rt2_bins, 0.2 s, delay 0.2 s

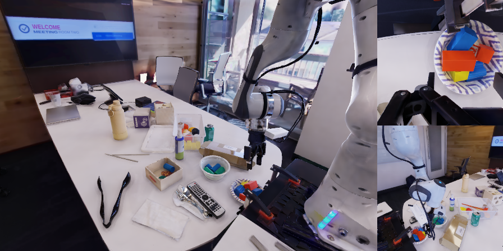R 301 -116 131, -25 22 -94, 5 98 21, 76. Camera 33 536 657, 65 -61 -46, -67 -74 2

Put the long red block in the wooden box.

0 125 134 113 128 128 128 34
